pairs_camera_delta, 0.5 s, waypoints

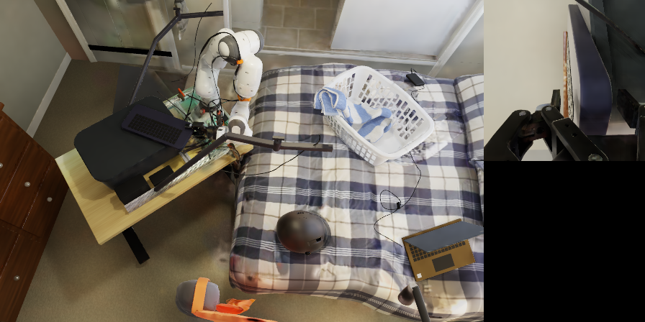R -291 -169 1720, -99 -13 7, 0 46 89, 58. Camera 1642, 0 -47 -88

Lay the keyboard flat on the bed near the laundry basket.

position x=-4 y=+0 z=+0 rotation rx=+0.1 ry=-0.3 rz=-0.1 grip=-42
